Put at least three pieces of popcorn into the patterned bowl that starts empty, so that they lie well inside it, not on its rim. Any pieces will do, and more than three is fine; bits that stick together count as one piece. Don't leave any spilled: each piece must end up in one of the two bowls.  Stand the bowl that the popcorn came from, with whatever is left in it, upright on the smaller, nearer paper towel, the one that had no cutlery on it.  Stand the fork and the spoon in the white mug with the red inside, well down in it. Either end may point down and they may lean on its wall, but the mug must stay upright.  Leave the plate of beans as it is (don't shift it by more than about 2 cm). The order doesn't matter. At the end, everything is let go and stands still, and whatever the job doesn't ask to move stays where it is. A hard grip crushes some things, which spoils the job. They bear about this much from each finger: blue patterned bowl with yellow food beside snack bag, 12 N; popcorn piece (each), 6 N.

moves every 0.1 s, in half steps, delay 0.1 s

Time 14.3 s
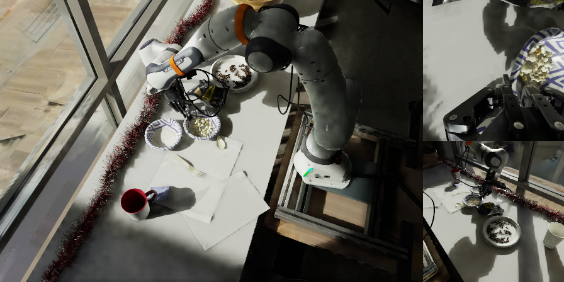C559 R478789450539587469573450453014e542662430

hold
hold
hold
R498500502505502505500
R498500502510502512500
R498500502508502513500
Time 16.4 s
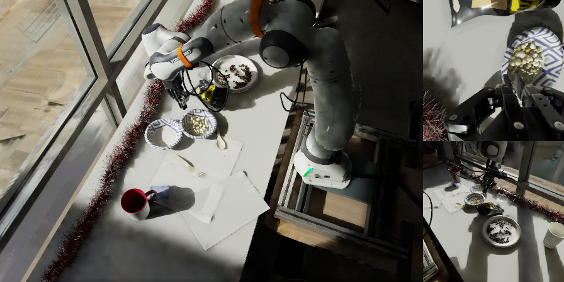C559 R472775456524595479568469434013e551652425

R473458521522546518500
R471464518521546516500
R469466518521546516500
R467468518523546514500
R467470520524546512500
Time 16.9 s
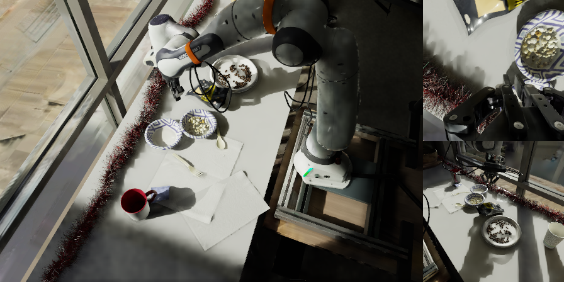C559 R466767461507599490548488413013e557646421

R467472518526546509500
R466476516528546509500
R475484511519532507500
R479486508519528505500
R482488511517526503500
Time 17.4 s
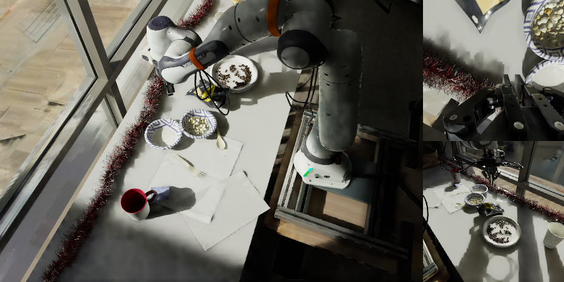C559 R460763464500600505524505403013e558644418

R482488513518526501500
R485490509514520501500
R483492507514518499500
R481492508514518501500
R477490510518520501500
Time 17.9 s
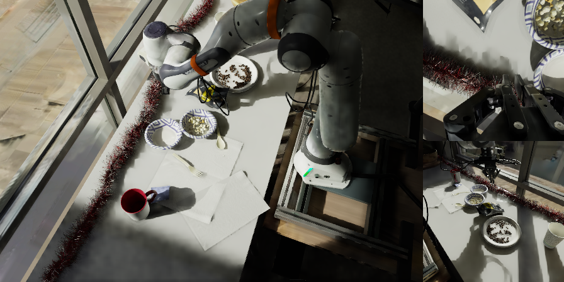C559 R458761465500599516509516402013e558644415

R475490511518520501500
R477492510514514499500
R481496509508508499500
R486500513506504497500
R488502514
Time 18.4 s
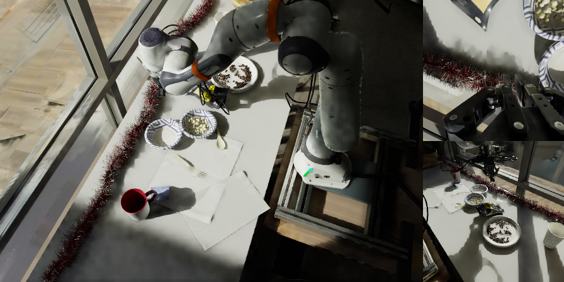C559 R456759464500597523501523403013e557644414

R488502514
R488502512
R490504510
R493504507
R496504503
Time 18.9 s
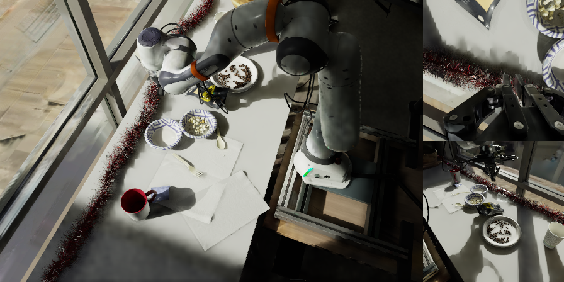C559 R454759466501597525501525403013e556645414

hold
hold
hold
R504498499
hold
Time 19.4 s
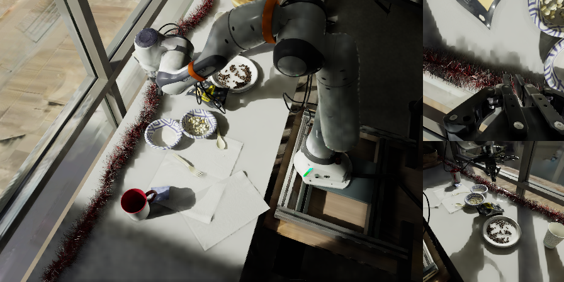C559 R454760466502597525501525403013e555646414

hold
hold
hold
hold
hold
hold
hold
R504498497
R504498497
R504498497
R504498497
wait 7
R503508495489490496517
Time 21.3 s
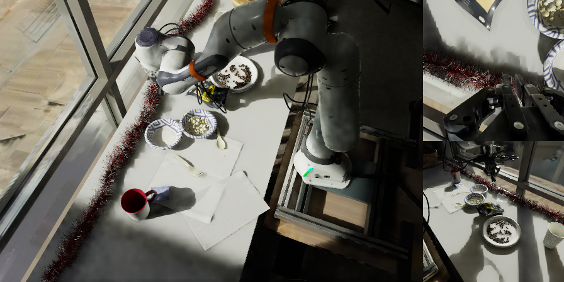C559 R455759466502597525501525403013e556645414

R509516492478478492517
R514524489467468488515
R516528489461462485506
R513528492459460485500
R504528491457460485500
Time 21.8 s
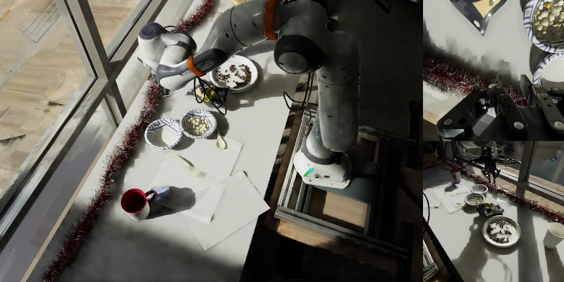C559 R460762464506599511517509402031e555646417

R498530490457460485500
R494534489457458485500
R492536489457458485500
R490536490455458488500
R490536490455460488500
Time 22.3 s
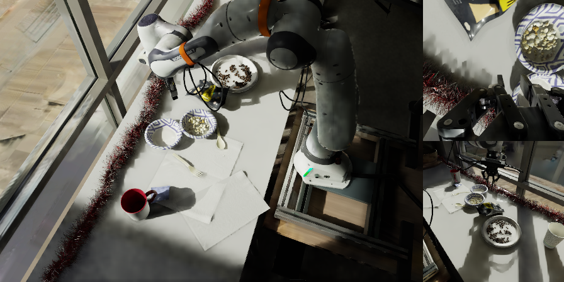C559 R464766462516598492538486408031e552649422

R490536490455460488500
R488536490453460488500
R488536490453460488500
R486534492455462490500
R483532495460468493500
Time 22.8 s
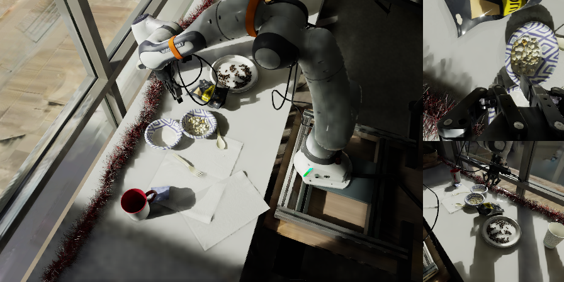C559 R469770460531591475555461426031e545658429

R481530493462472495500
R481526493465474496500
R482524493467476496500
R483524495467476496500
R481522497471482497500
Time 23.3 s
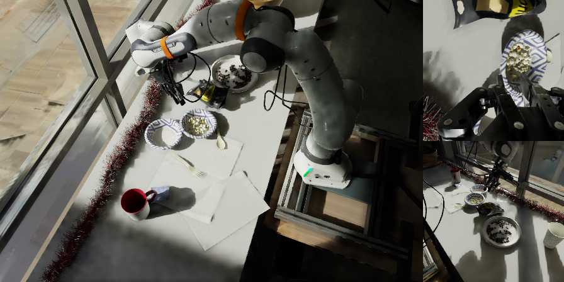C559 R471773458543583465562445444031e539667434

R480520500480488500500
R478516502486492502500
R478512502489496504500
R480508502491496506500
R482506501491498506500
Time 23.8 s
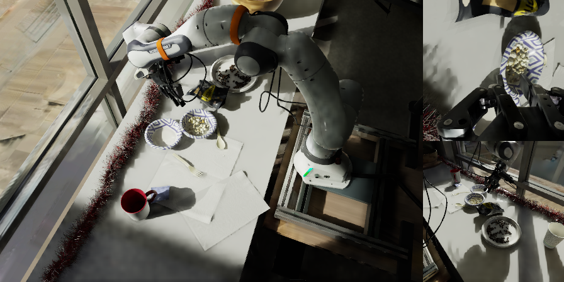C559 R470775458547580462564440452031e536673436

R484506501493498505500
R486504501494500503500
R490502500
R492500499
R496500499
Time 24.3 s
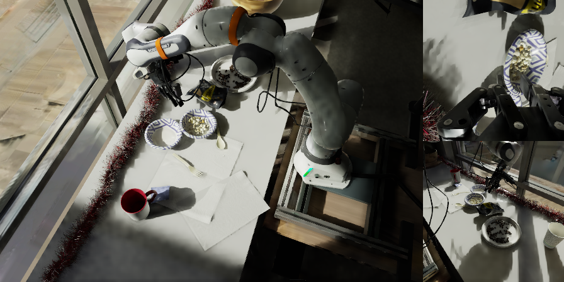C559 R468776458546579460565439455031e535676438

hold
hold
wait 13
R514518489500500500494
R523532480500500498494
R528542475
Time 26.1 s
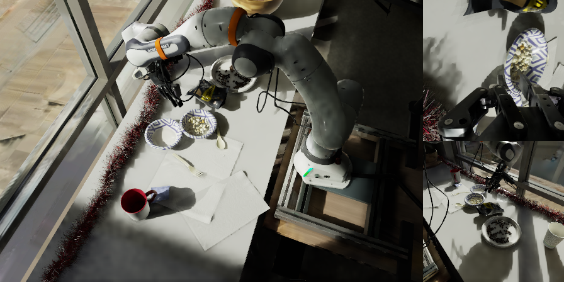C559 R469777458547579459565439455027e535676438

R524542475
R521536480
R515526483
R512518486
R510514488
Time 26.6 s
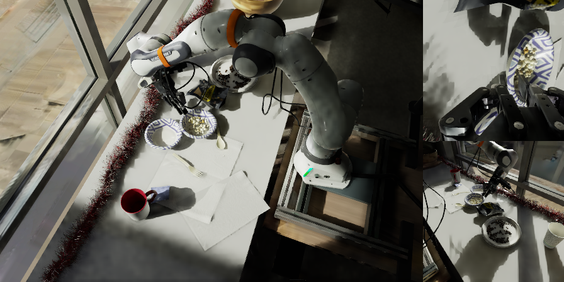C559 R473785454548577459564437456025e535675437

R508512488
R506512489
R506514489
R503512491
R501508494
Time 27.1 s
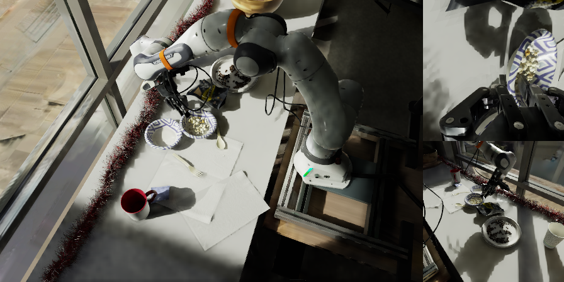C559 R476788452548578459563437455025e536674436

R497502494
R495500497499500506500
R493498497499500506500
R493498497499500506500
R496498499
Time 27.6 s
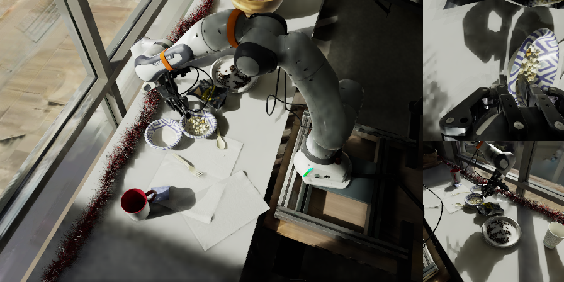C559 R475788452547578459564438455025e536673436

hold
hold
hold
hold
hold
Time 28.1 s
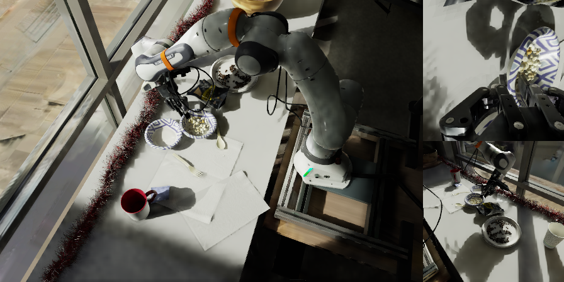C559 R475788452546579459565439455025e537672436

hold
hold
hold
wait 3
R500502500500500500494
R500502500500500500494
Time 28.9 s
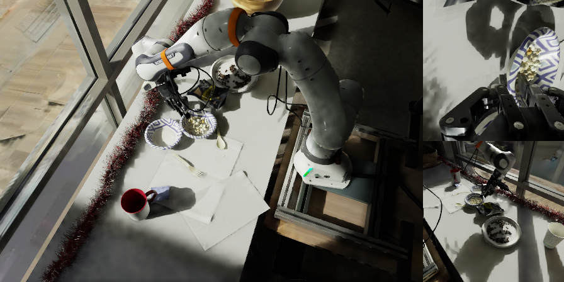C559 R475788452546579459565439456024e537672436

hold
hold
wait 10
R500500500500500500509
R500500500500500500509
R500500500500500500506
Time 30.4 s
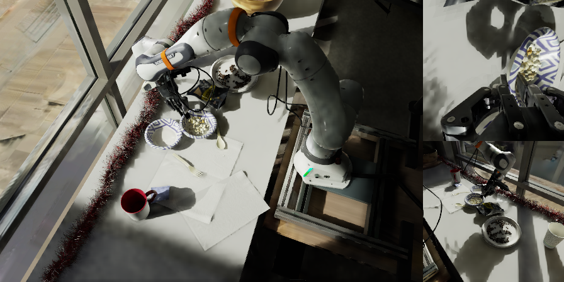C559 R475788452546579459565439455024e537672436

hold
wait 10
R500500500500500500492
R500500500500500500492
R500500500500500500494
hold
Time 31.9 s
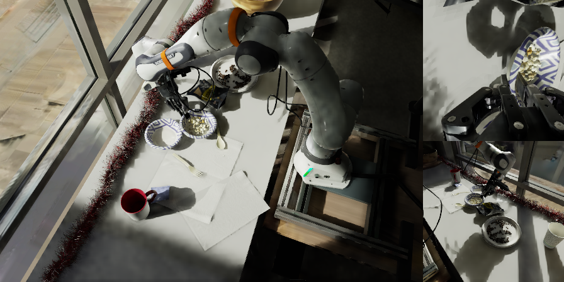C559 R475788452546579459565439455019e537672436

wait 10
R500500500500500500494
R500500500500500500494
hold
hold
hold
